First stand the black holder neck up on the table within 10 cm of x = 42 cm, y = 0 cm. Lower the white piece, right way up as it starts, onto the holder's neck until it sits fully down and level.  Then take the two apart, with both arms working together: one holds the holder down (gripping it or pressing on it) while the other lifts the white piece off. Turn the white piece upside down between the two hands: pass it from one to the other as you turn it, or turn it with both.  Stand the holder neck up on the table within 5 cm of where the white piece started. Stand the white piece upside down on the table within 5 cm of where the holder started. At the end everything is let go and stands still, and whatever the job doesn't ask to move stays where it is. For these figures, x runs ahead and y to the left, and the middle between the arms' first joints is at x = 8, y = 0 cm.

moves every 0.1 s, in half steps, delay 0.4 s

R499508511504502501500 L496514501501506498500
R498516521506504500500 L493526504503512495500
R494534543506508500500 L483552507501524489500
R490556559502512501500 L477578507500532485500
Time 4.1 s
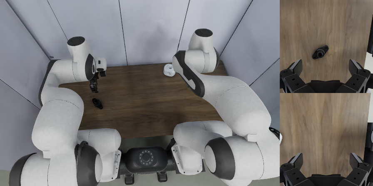C562 R566706380501600497507497400085e571619265 L438705373501600500511499401085e447619256

R490566559498514501500 L477584507497532484500
R488578568496516501500 L481588507497532482500
R486580575494518502500 L486586510495532483500
R483578584494518502500 L489584512495534483500
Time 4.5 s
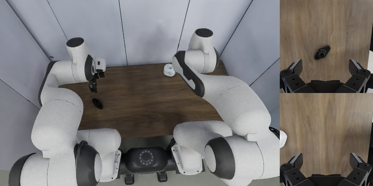C562 R566706385501600502506502400085e571618267 L436708374503600501502501400085e446618257

R484558567494514502500 L495566510496526487500
R483558571494516502500 L495566512496526485500
R482560576494516502500 L495570512496528485500
R481566585496518501500 L491576513495532483500
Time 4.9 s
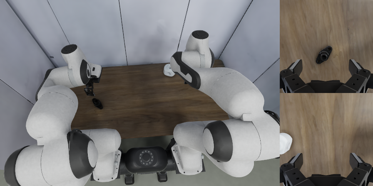C562 R565717395501600503499503400085e570613280 L431721375511599499485500401085e442615265

R484556567496516501500 L493562512496524485500
R485562571496516501500 L491566513494524485500
R486564575497518503500 L488566516494526485500
R485568584497518503500 L485572519494530485500
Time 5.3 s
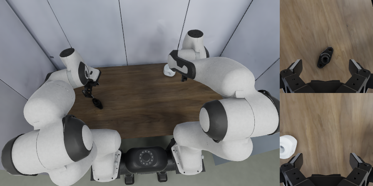C562 R563724404501600502494502400085e569611294 L429729376516599495471500404085e439613274

R486558568497516503500 L487560518494524487500
R485562571497516503500 L485564519493524490500
R484566575497516503500 L483568521492528488500
R485572584497518503500 L481576522492532488500
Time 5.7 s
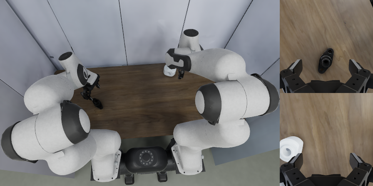C562 R562730411501600502488502401085e568611305 L428736376521598492460501408085e438611282

R486560568497514503500 L483564520493524490500
R486566573497516503500 L480568518491524492500
R485568577499516502500 L480570518491526490500
R484570582499518502500 L478572519491528490500
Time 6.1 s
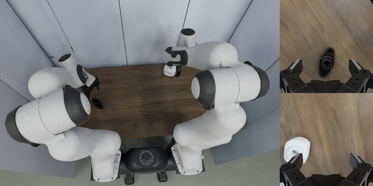C562 R561737421501600501482502402085e568613320 L425745377525596485447501415085e437611296

R485560569499514502500 L482560516491522492500
R485558565498514501500 L483550513492518494500
R486554558498512501500 L489538512492514494500
R486548554498512501500 L493528510494510493500
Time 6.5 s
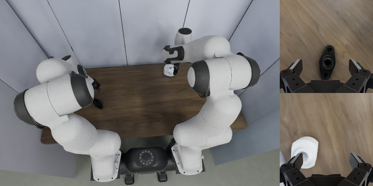C562 R560744429500600501477501403085e567616330 L423753378526594480438501422085e437613308

R487544549500510500500 L496522507494508493500
R487540543500510500500 L499520504496508495500
R488536537500508500500 L499518504496506495500
R489530528500506500500 L501514504496504495500
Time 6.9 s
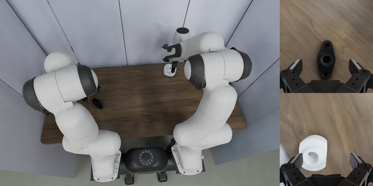C562 R559750437500600500472500404085e567620339 L421759380526593475432500427085e438615318

R489528526 L503512503496502495500
R490526524500506500500 L503510503
R488528524500506500500 L504508501
R489530526500508500500 L504508501
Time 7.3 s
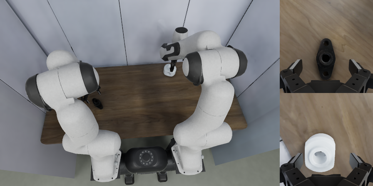C562 R558753441500600500469500405085e567623344 L420760380526593474430499429085e438616321

R488528524500506500500 L502508501
R489526520 L501506502
R490522515 L498504501
R491520513
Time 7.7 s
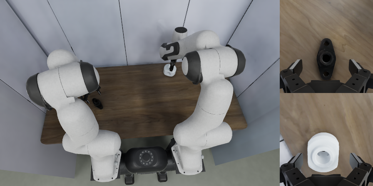C562 R558754443500600500468500405085e566625346 L421761380527592473429500429085e439617322

R493518510
R493518510
R493516510
R494514508
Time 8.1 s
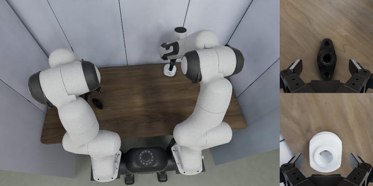C562 R558755444500600500468500405085e566626347 L420762381527592472429500430085e439617324

R497508505
hold
R502496499
R504494499
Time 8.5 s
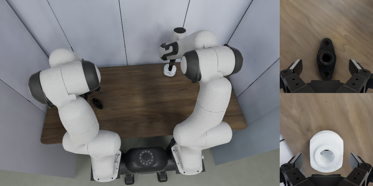C562 R557757445499600500466500406085e566627349 L420762381527592472429500429085e439617324

R503494497
R503496497
R503496495
R503496495
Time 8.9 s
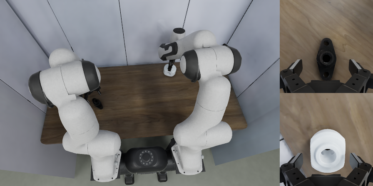C562 R556758446499600500466500406085e566627350 L420762381527592472429500429085e439617324

R503496495
R503496495
R503496495
R500504494 L503506495
R498514492 L504514491
R498526492 L507524488500502500490
R498534492 L508530485501502502490
R496538495 L507534488501502502490
R497540497 L505536490501500504495
R496540499 L502536493501500504495
R496538501 L501538496501500504495
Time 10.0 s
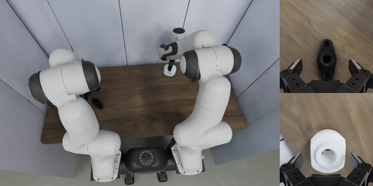C562 R556759445500600500466500406085e566628350 L421763379529592472429501430075e439617324

R496532501 L499536496
R496530501 L499536496
R496530501 L499538496
R496526501 L497534497
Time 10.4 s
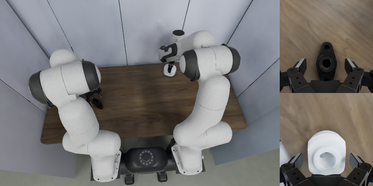C562 R556763445500600500466500406085e566629352 L422764378529592473429501429070e439618324

R496522501 L498530499
R496518501 L496526499
R496516501 L496524499
R498514501 L494524502
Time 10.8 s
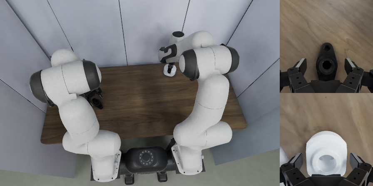C562 R556764445500600500466500406085e566630353 L423766378529592473429501429070e439618325

R498510501 L494524502
R500504500 L496520499
L496516499
L496508499
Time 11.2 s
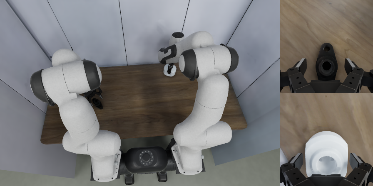C562 R556766445500600500466500406085e566631353 L423767378529592473429501429070e439619326

R501496502
L497496503
L497494503
L499494504
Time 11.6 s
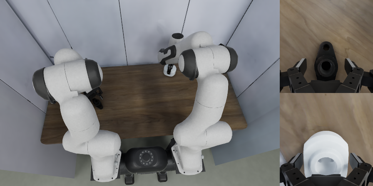C562 R556767445500600500466500406085e566631354 L423770377527592472429500430070e440619328

L499494504
L501494504
L503494503
L502494501
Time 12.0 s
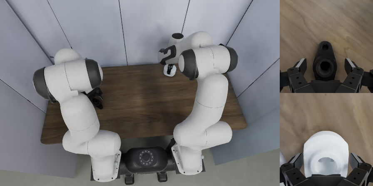C562 R556767445500600500466500406085e566631354 L422770377527592472429500430070e440620328

L502494499
L502496499
L501496498
L501496498
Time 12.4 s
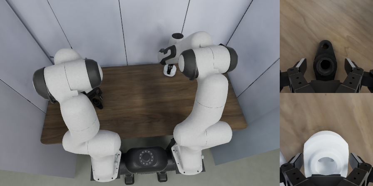C562 R556767445500600501466500406085e566631354 L422770378527592473429500430070e440620328

L501496498
R501500498500502500460 L503496497499500498460
R501500498500502500460 L503496497499500498460
R501500498500500500460 L501498498500500500460
R499500498500500500460 L501500498500500500460
R499502496498500501460 L501500498498500501460
R499502496498500501460 L501502496498500501460
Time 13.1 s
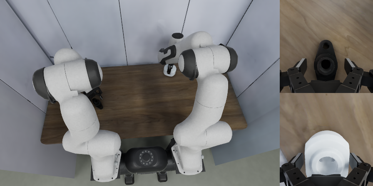C562 R556767445500600501466501406067e565631354 L422769378527592473429500430047e440619328

L499502498498500501460
hold
hold
hold
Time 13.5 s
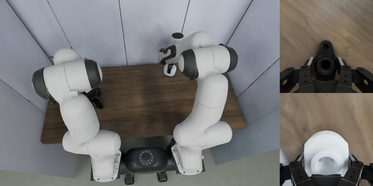C562 R556766445500600501466501406067e565631354 L423769378528592473429500430040e439619328

hold
R500494500 L498490499
R500490500 L498476499
R500476500 L518452503501496502490
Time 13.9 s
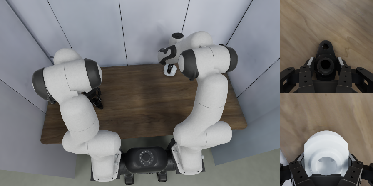C562 R556767445500600500466500406067e565631354 L423769378528592472429500430040e439619327

R500464500 L536432508501490502490
R500458500 L540430509501490502490
R496448493 L562446511501486504490
R492442486 L579466508501484504490
R489440478 L593484506499480504490
